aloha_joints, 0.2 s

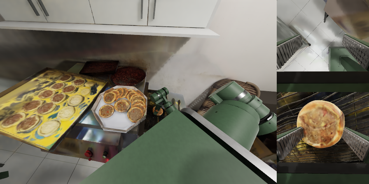R joints 107 -99 89 97 -16 -106 -29, 409 -489 12, 15 -12 -98, -43 89 -18, 83. L joints -119 -82 109 -140 -22 147 -36, 446 430 268, 30 -2 -95, -1 -100 2, 85. Torso joints 337. Base. Head -36 45. Camera 99 -35 792, 57 -42 -71, -59 -81 0
[-2.078, -1.440, 1.907, -2.452, -0.384, 2.560, -0.637, 1.00, 1.875, -1.728, 1.548, 1.696, -0.287, -1.846, -0.499, 0.98, 0.337, 0.000, 0.000, 0.000, -0.626, 0.784]

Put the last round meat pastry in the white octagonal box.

[-2.078, -1.440, 1.907, -2.452, -0.384, 2.560, -0.637, 1.00, 1.883, -1.721, 1.554, 1.689, -0.281, -1.845, -0.503, 1.00, 0.337, 0.000, 0.000, 0.000, -0.626, 0.784]
